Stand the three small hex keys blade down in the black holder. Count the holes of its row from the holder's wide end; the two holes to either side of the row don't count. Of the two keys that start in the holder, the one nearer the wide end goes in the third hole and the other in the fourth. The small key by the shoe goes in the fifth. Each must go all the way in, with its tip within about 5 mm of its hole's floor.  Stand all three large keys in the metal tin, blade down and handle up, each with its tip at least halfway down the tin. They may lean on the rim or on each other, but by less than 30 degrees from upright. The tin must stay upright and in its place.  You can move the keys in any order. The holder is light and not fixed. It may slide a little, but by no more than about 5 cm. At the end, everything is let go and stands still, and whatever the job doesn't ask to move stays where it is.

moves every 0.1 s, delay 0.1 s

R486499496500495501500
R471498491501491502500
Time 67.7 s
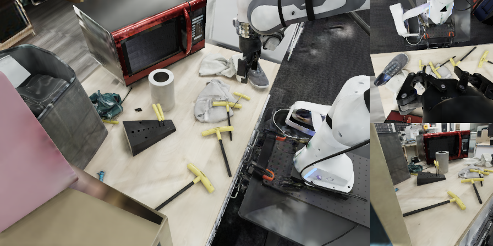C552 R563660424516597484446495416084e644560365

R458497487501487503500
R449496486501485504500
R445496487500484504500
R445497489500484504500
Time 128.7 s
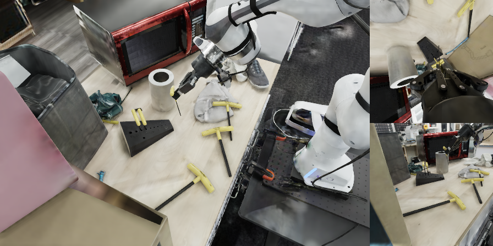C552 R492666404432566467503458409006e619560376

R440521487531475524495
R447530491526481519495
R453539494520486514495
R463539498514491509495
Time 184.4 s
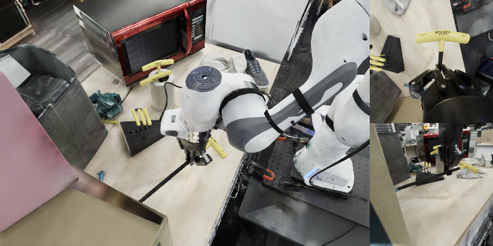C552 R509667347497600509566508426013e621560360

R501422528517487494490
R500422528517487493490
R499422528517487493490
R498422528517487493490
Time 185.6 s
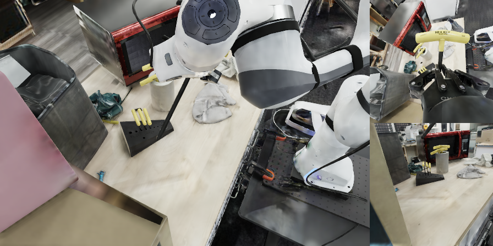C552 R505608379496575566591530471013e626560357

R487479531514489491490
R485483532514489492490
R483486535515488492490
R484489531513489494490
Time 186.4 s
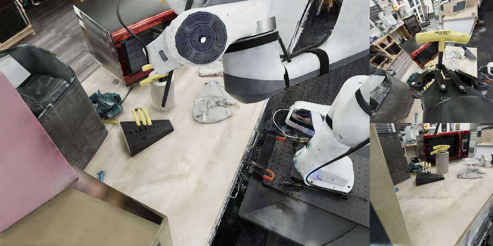C552 R497600400489552585597525497013e624560359

R482500540515488493490
R484500536514489494490
R484501539514488493490
R483500541515488493490
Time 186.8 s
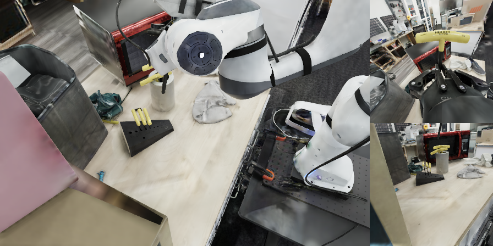C552 R492600411482539590597520510013e624560360

R484500537514489493490
R484500539514489493490
R484501537514489493490
R484501535513490494490
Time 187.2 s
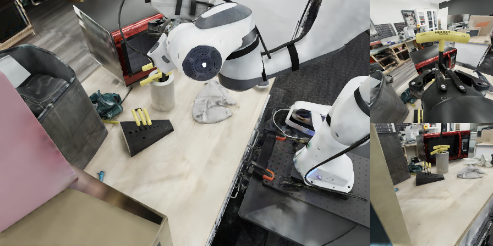C552 R488600423474525593596513523013e623559361

R488502525509493495490
R489502521507494496490
R489500517506494498490
R490499516506494498490
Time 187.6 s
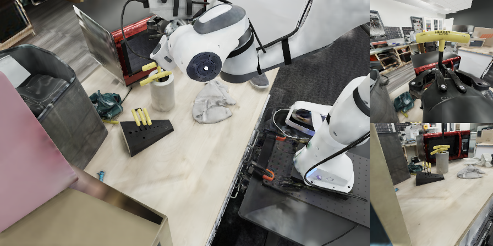C552 R485601430469517594595505530013e621559363

R491500516505495499490
R492501514504496499490
R493501513503497499490
R493501512503497500490
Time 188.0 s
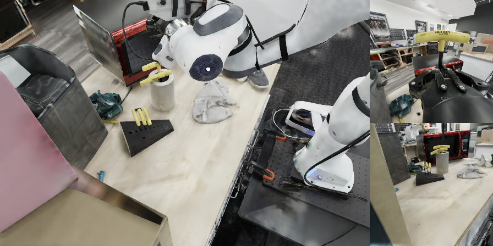C552 R483600434466513593594501534013e621559364

R493501511503497500490
R493501512503497500490
R494502509
R496501507
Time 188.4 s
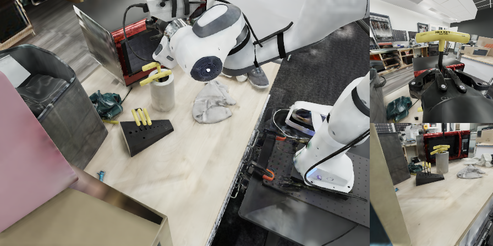C552 R482600436464510593593499536013e620559364

R497501504
R497500503
R497500502
R497500503
R498500502
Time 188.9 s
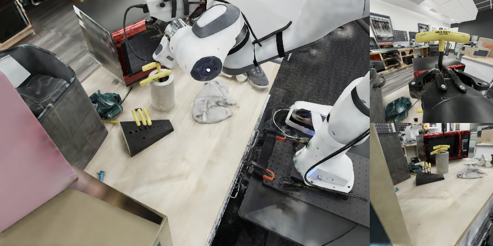C552 R482601437463509593593499537013e619559365

R498500502
hold
hold
R498500499
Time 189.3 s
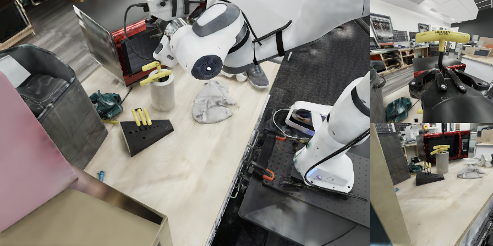C552 R482601438463510592593500537013e619559365

R498499499
R498499499
R499499499
hold
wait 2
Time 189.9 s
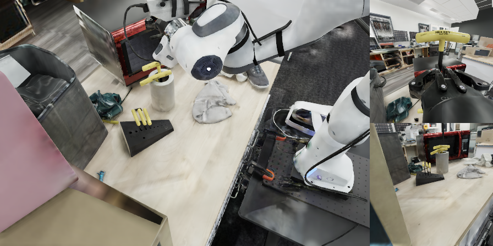C552 R481601438463510592593500537013e619559366

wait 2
R501506508
R501511516
R501520516
R501528513
R501539506
R503546502
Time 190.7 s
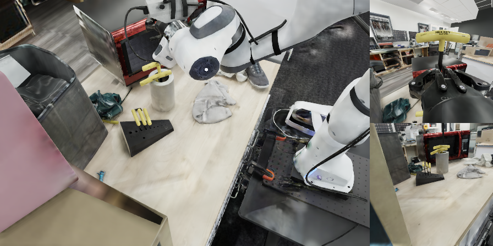C552 R481606442463510592593500537013e617560368

R505537500
R506537500
R507537499
R507531498
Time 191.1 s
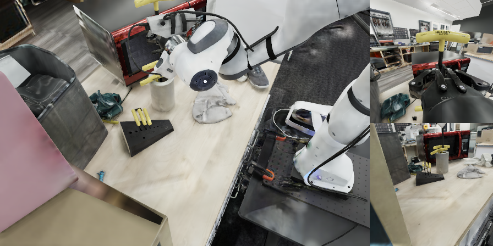C552 R480620443462511592592500538013e612561371

R507536497
R506539497
R506533497
R508537498501501503490
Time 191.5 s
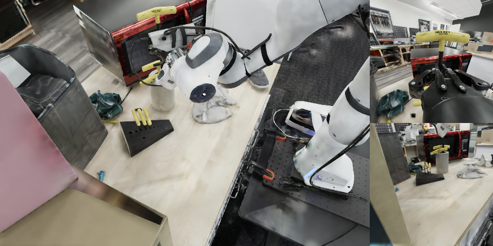C552 R480630443462511592592500538013e608562374

R510539498500501504490
R511540498500501506490
R511530498500502505490
R510525498500502505490
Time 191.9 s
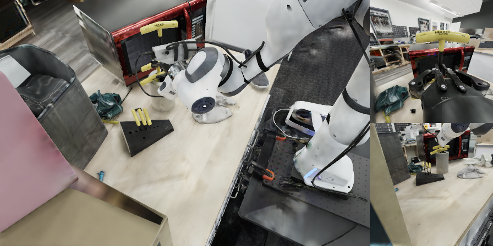C552 R481643443462512592592504538013e603564378

R510520498501501504490
R510518498501501504490
R510516497501501504490
R510514498501501504490
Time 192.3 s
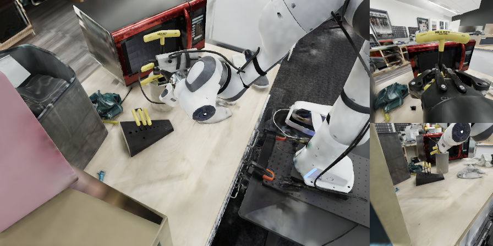C552 R482650443462512592592507538013e599565380

R510510498501501503490
R509508498501501503490
R509507498502501503490
R509506498502501503490
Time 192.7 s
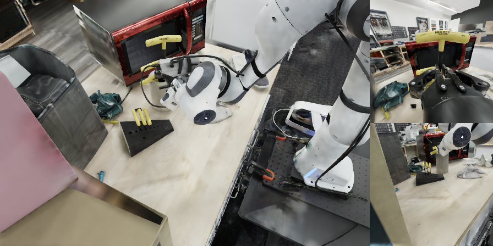C552 R483654443462512591592510538013e597566381

R510507498502501503490
R509504498
R509501499
R508498499
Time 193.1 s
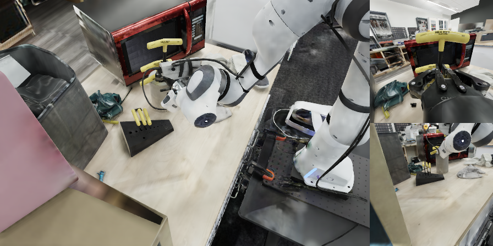C552 R483657443461512591592511537013e596567382

R508496499
R508496499
R508496499
R508496499
